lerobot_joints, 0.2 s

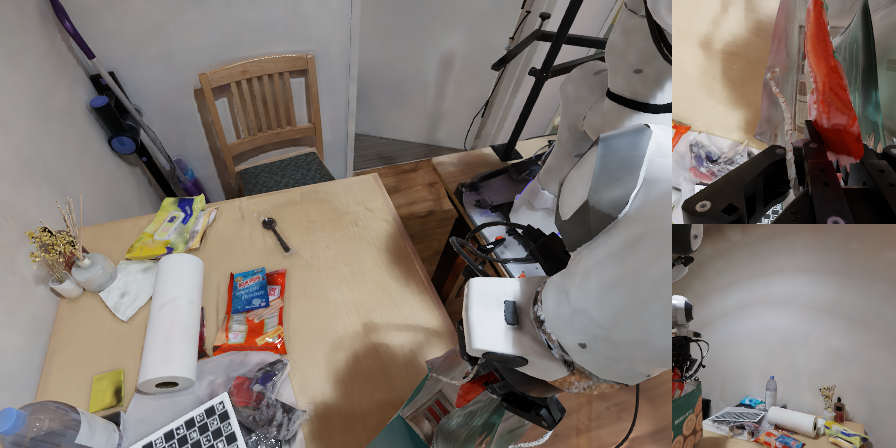R joints -8 11 51 -110 -17 116 31, 467 352 323, 6 -11 -99, -33 94 -12, 11. Camera 674 429 788, -17 -61 -77, -96 27 0
{"j1.pos": -8.4, "j2.pos": 10.9, "j3.pos": 50.8, "j4.pos": -110.3, "j5.pos": -17.1, "j6.pos": 115.7, "j7.pos": 31.0, "grip.pos": 13}

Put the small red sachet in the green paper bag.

{"j1.pos": -6.3, "j2.pos": 15.8, "j3.pos": 49.3, "j4.pos": -112.8, "j5.pos": -21.4, "j6.pos": 118.8, "j7.pos": 34.6, "grip.pos": 0}
